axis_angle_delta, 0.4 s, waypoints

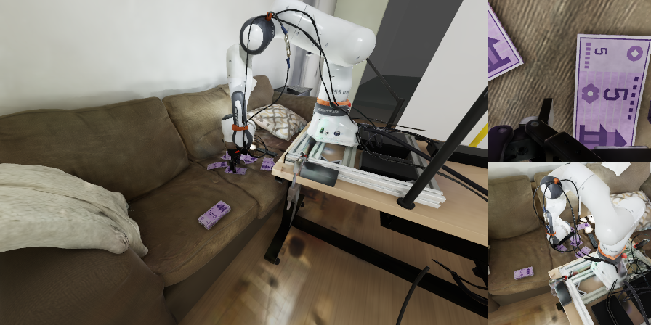R 420 110 162, -6 -10 -99, -30 95 -8, 88. Camera -76 812 779, 44 -70 -56, -85 -53 0

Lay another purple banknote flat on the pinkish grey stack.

position: 0.1 0.8 -0.8; rotation: 0.34 -0.16 -0.93 1.6; gripper: 8.8
